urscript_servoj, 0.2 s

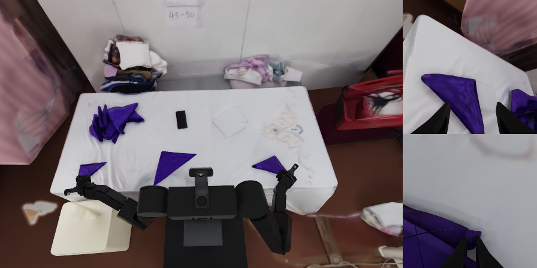R joints 26 26 -26 -105 -33 -26 49, 229 -538 22, 48 -43 -77, -67 -75 0, 9. L joints -1 -20 64 94 49 31 -38, 198 722 130, 49 75 -43, 72 -8 69, 49. Camera -160 -12 1343, 47 1 -88, -2 -100 -2
servoj([0.4583, 0.4472, -0.4473, -1.8331, -0.5769, -0.4601, 0.8616]) # right
rq_move(232) # right
servoj([-0.0243, -0.3521, 1.1208, 1.6431, 0.8578, 0.5337, -0.6673]) # left
rq_move(129) # left

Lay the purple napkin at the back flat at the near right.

servoj([0.4594, 0.4450, -0.4476, -1.8385, -0.5768, -0.4611, 0.8625]) # right
rq_move(199) # right
rq_move(128) # left
